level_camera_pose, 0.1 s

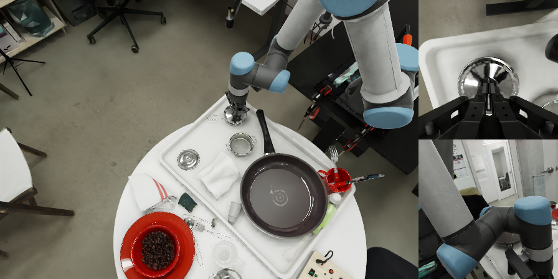R 97 951 599, 1 100 0, 60 0 -80, 3. Camera 1017, -1 90 44, 100 1 0
R524738400501600500560500420003

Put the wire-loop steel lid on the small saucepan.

R524739400501600500560500420000
